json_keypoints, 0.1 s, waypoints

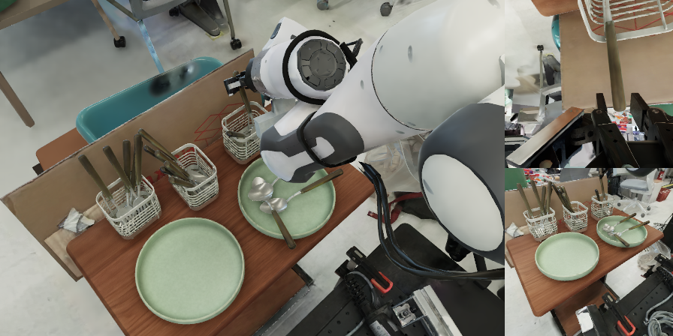R 740 -144 184, 68 -16 -71, 23 97 0, 31. Camera 236 252 822, 42 -35 -84, -64 -77 0
{"arm": {"points": [658.2, -125.0, 269.8, 734.6, -168.9, 184.5, 746.1, -119.5, 184.4]}}

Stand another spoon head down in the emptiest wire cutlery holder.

{"arm": {"points": [618.8, -111.8, 317.6, 696.1, -155.7, 233.3, 707.5, -107.1, 233.2]}}
